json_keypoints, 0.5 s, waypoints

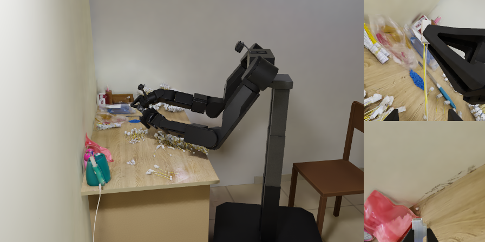R 672 -88 188, 84 47 -25, 21 -72 -66, 9. L 599 -32 157, 66 -75 -6, -53 -52 67, 37. Camera 123 1777 798, 13 -93 -34, -99 -14 0
{"right": {"points": [570.8, -145.0, 218.7, 669.1, -77.9, 197.9, 675.0, -98.6, 178.9]}, "left": {"points": [519.1, 57.3, 164.2, 583.8, -47.0, 176.3, 613.6, -17.5, 138.3]}}

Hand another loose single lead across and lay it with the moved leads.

{"right": {"points": [570.7, -144.9, 218.6, 669.9, -80.9, 195.0, 674.0, -95.3, 181.7]}, "left": {"points": [543.1, 23.5, 159.4, 610.4, -78.1, 166.6, 634.2, -54.4, 136.0]}}
